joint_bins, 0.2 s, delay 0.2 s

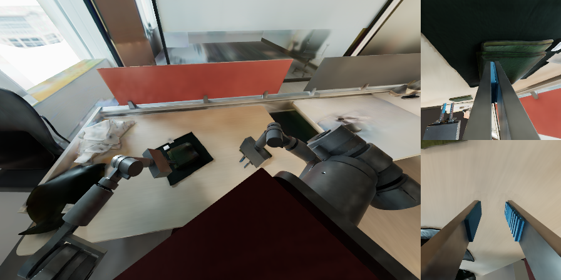R joints 103 -54 69 118 46 -102 -50, 222 -407 57, 10 17 -98, -99 7 -9, 33. L joints -127 -107 146 -59 -33 61 -144, 452 -51 71, 17 -54 -83, 98 5 17, 0. Torso joints 139. Base. Head -34 50. Camera 46 -43 694, 53 -36 -77, -56 -83 0

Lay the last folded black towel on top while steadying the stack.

100 138 147 128 119 140 108 118 128 128 128 128 128 128 128 0 128 128 128 128 128 128
